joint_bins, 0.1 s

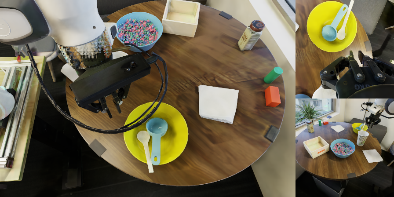R joints -5 -6 -8 -126 -19 130 -122, 531 -174 117, 12 -27 -95, -88 -48 3, 21. Camera 604 -373 563, 3 45 -89, 100 -7 0

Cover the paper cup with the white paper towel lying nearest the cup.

130 123 128 125 131 125 125 60
